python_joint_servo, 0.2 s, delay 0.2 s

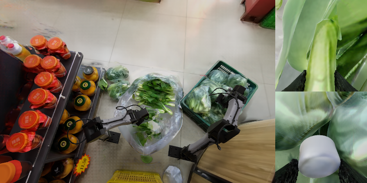R joints -26 124 112 -64 0 -2, 431 -509 228, 22 -11 -97, -41 -91 1, 50. L joints -52 87 49 -40 -3 -17, 181 81 160, 16 -13 -98, -58 -82 1, 32. Camera 19 46 1213, 34 8 -94, 22 -98 -1
right.servo_j([-0.456, 2.160, 1.951, -1.109, 0.003, -0.034])
right.gripper.move(0.050)
left.servo_j([-0.914, 1.515, 0.855, -0.707, -0.055, -0.303])
left.gripper.move(0.032)

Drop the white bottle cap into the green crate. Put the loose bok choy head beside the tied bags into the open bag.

right.servo_j([-0.458, 2.180, 1.917, -1.049, 0.000, -0.026])
right.gripper.move(0.058)
left.servo_j([-0.906, 1.541, 0.818, -0.636, -0.066, -0.294])
left.gripper.move(0.027)
